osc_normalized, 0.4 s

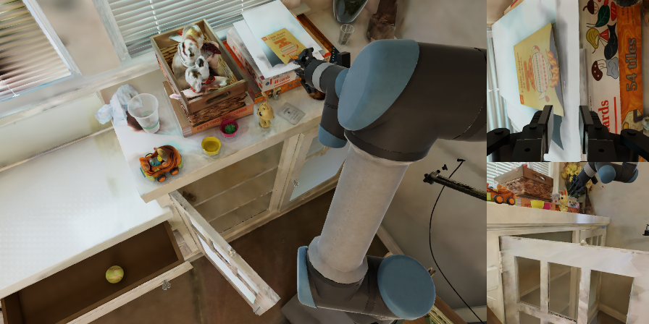R 579 -307 541, 77 -30 -56, -53 20 -83, 22. Camera 158 291 1256, 35 -31 -89, -65 -76 1

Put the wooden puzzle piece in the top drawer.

[0.008, -0.005, 0.001, -0.001, -0.005, 0.000, 0.48]
